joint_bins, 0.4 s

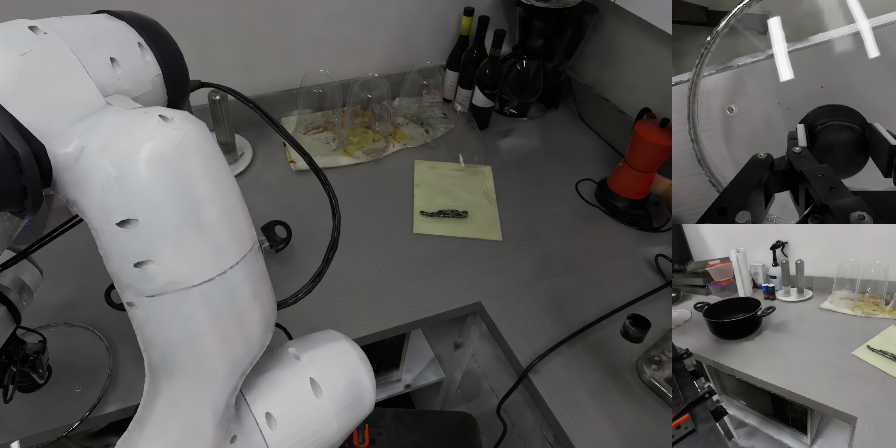R joints 34 22 30 -137 -26 152 81, 187 453 92, -1 -2 -100, -10 99 -2, 47. Camera -176 -84 874, 69 2 -73, 3 -100 0

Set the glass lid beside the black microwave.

135 137 119 130 119 135 134 20
